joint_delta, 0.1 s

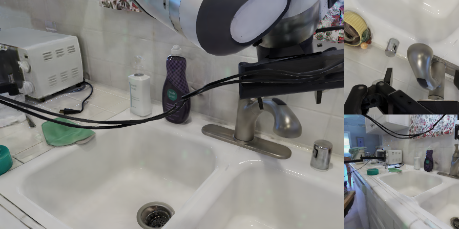R joints -57 36 59 -93 -20 143 -49, 778 -82 241, 50 19 -85, -69 68 -25, 88. Camera 370 -400 465, 43 78 -46, 88 -48 0

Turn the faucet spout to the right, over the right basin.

R499483493483510509492500
